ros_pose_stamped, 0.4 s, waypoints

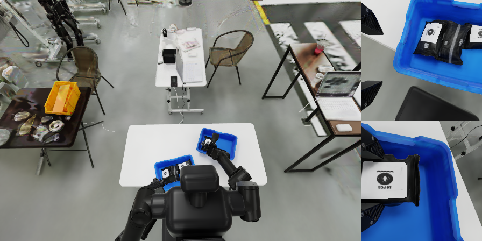R 574 -166 51, 57 0 -82, -31 -93 -22, 66. L 198 230 181, 19 8 -98, -90 -39 -21, 75. Camera -133 47 1540, 55 1 -84, -3 -100 -2
right_pose: {position: {x: 0.5741, y: -0.1665, z: 0.0510}, orientation: {x: -0.936, y: 0.185, z: -0.295, w: 0.057}}
right_gripper: {position: 0.0657}
left_pose: {position: {x: 0.1981, y: 0.2299, z: 0.1807}, orientation: {x: -0.832, y: 0.545, z: -0.060, w: 0.086}}
left_gripper: {position: 0.0752}

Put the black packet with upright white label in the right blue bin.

right_pose: {position: {x: 0.5794, y: -0.1667, z: 0.0375}, orientation: {x: -0.936, y: 0.182, z: -0.296, w: 0.055}}
right_gripper: {position: 0.0806}
left_pose: {position: {x: 0.1988, y: 0.2308, z: 0.1806}, orientation: {x: -0.833, y: 0.544, z: -0.060, w: 0.087}}
left_gripper: {position: 0.0755}
